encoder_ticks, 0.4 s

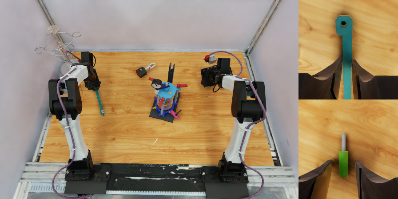R joints -2 120 74 -1 -16 -17, 509 -287 20, 67 25 -70, 35 -94 1, 39. L joints 4 123 89 -33 -6 -16, 460 342 19, 36 13 -92, 36 -93 1, 13. Camera -163 7 962, 50 3 -86, 2 -100 -2
2025,3411,2894,2039,1868,1854,39,2088,3443,3059,1667,1978,1869,13

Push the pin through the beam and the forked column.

2025,3412,2895,2037,1868,1854,0,2088,3443,3059,1667,1978,1869,0
